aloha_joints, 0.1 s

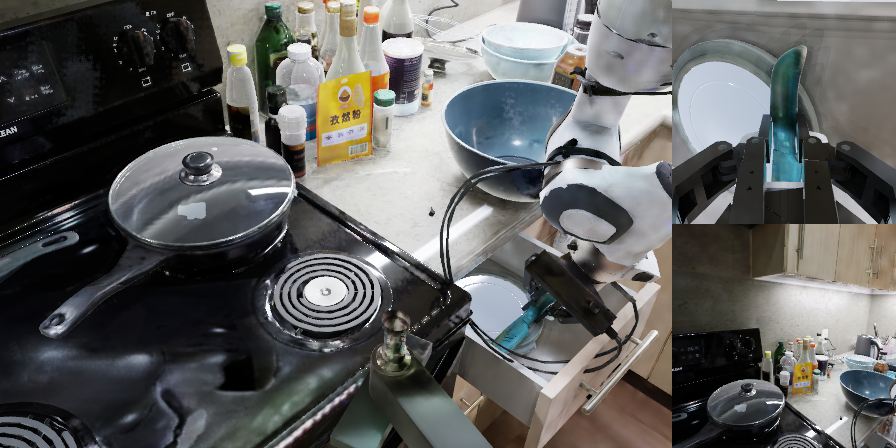R joints -7 47 -6 -124 134 163 -60, 450 -137 -106, 37 6 -93, -92 -13 -37, 23. Camera 82 571 667, 61 -48 -63, -62 -79 0
[-0.124, 0.813, -0.104, -2.163, 2.335, 2.851, -1.053, 0.26]

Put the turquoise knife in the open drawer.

[-0.097, 0.812, -0.119, -2.167, 2.374, 2.890, -1.058, 0.43]
